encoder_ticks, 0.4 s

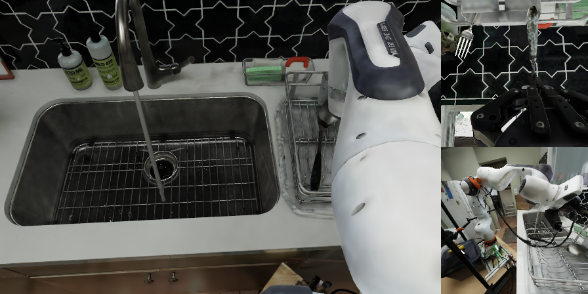R joints -36 2 -29 -113 76 167 -79, 299 -670 522, 55 -68 -49, 79 62 2, 5. Camera 164 -28 1009, 34 -40 -85, -76 -66 0
1642,2075,1722,759,2909,3951,1146,5

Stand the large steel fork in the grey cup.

1645,2057,1724,739,2963,3986,1088,0
